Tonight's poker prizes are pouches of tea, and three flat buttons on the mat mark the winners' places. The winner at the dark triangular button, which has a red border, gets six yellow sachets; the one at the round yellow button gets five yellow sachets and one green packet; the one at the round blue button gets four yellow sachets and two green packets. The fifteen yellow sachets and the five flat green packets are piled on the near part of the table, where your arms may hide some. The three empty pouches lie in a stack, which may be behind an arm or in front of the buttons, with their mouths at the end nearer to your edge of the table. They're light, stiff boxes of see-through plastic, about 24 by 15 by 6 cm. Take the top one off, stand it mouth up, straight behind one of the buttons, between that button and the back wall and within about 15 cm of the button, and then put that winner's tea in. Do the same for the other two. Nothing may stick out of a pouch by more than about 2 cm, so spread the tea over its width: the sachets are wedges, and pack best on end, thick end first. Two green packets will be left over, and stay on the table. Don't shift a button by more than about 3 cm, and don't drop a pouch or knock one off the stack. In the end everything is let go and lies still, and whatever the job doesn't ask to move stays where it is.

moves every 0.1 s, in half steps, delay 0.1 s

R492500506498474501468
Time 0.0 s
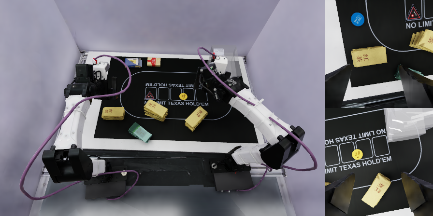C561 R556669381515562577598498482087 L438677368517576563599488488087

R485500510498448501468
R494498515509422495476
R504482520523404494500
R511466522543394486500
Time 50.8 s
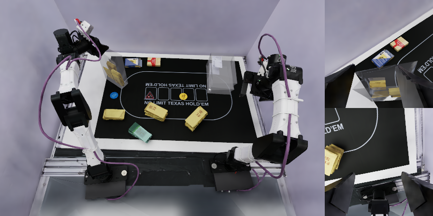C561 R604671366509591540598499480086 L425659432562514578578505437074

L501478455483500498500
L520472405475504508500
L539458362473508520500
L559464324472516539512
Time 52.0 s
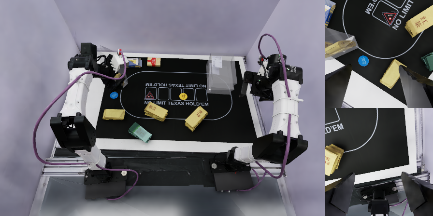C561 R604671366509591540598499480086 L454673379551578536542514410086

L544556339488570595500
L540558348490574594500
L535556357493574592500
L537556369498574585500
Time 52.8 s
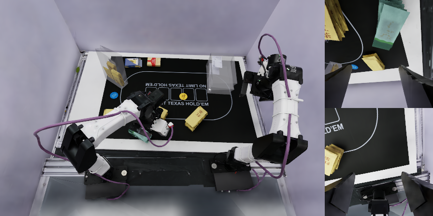C561 R604671366509591540598499480086 L484697335498600508454506412086

L484570477499514524500
L482542494500504513500
L486516501502500509500
L491500505504500505500
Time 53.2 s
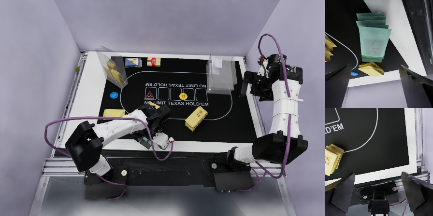C561 R604671366509591540598499480086 L483706332491599507448501414086

L488496502502500506500
L487496500501500507500
L485496497499500508500
L485496497499500508500
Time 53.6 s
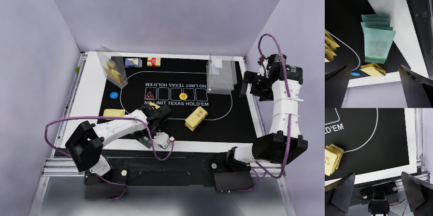C561 R604671366509591540598499480086 L484706333492599509448503414086

L486496496498500507500
L488496495499500506500
L492498496
L495498497
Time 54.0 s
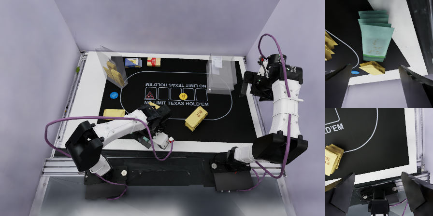C561 R604671366509591540598499480086 L482706333489599509448502414086

hold
hold
hold
hold
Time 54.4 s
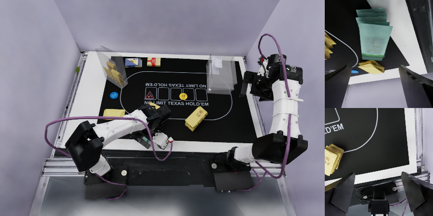C561 R604671366509591540598499480086 L482706332488599508448501414086

L508514506502506496500
L516528513505510493500
L517548514505514496500
L522562518506520495500
L521560516505520496500
L519556513503518497500
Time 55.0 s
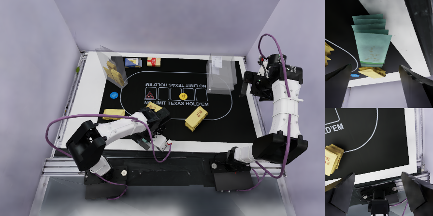C561 R604671366509591540598499480086 L481714332488599508444500417086

L516542510502516499500
L514534507502512499500
L511524507502510499500
L511514507502508499500
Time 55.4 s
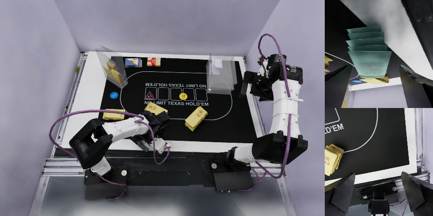C561 R604671366509591540598499480086 L481719332487599508441499419086

L512508508503508497500
L512506508503506497500
L511506507503506497500
L511506507
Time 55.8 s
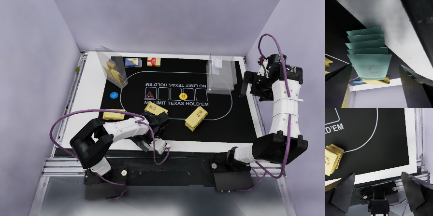C561 R604671366509591540598499480086 L482719332487599509440500420086

L509506505
L505504503
L504502502
hold
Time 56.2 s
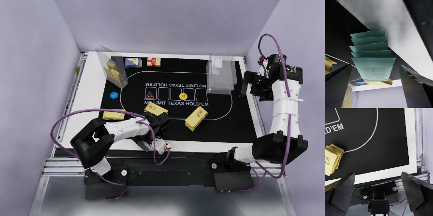C561 R604671366509591540598499480086 L483720333488599510438501421086

hold
hold
hold
L499500498498500501460
L499500498498500501460
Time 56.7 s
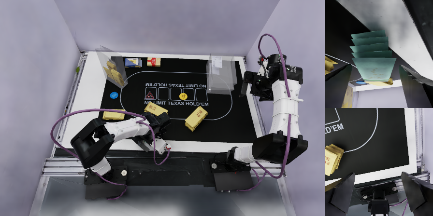C561 R604671366509591540598499480086 L483720333488599510438501421077

L499500498500498500460
L500498500500498500484
L500498500500498500485
L500498500500500500485
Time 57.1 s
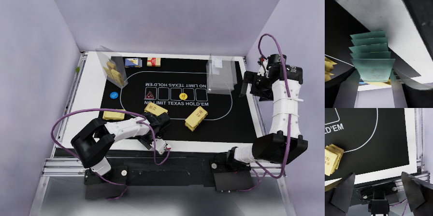C561 R604671366509591540598499480086 L483720333488599510438500421052

L485470489494498505490
L474440478489498512490
L478390482488492502490
L491346495493484488490
L493336532500458456490
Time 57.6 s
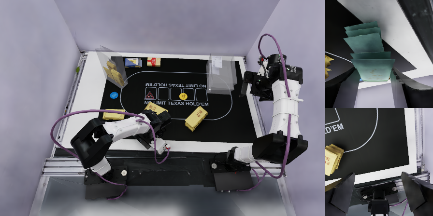C561 R604671366509591540598499480086 L482710332486599507439497421052

L483344561501434432490
L463372577499418420490
L462386586498414413490
L472390588502418408490
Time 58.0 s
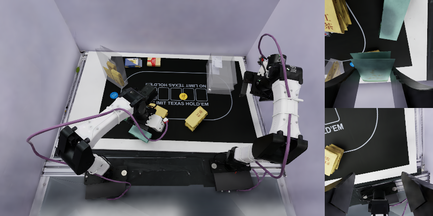C561 R604671366509591540598499480086 L474688347514598512474515405052

L478382596507422401490
L478368609513424396490
L478356624522428391490
L471344641530434389490
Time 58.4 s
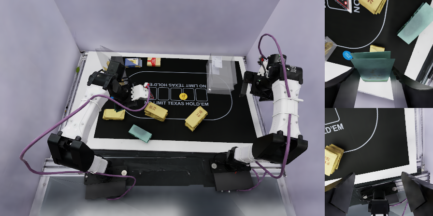C561 R604671366509591540598499480086 L461673362544585529525519405052

L464340651533438390490
L455334656539448393490
L448322660547456397490
L443316654553466407490
